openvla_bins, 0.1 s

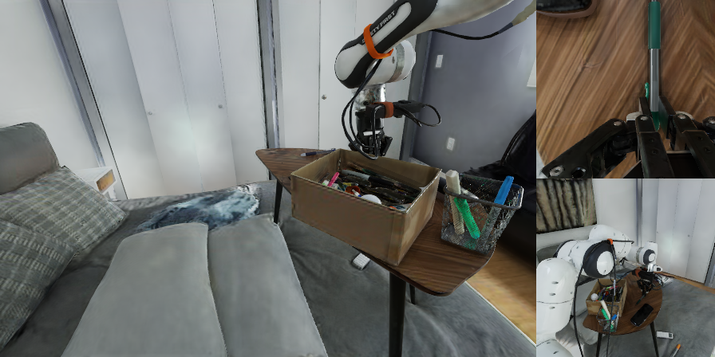R 304 -30 753, 13 97 19, -95 18 -25, 14. Camera 332, -6 -90 -43

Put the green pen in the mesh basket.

127 123 126 133 127 130 0
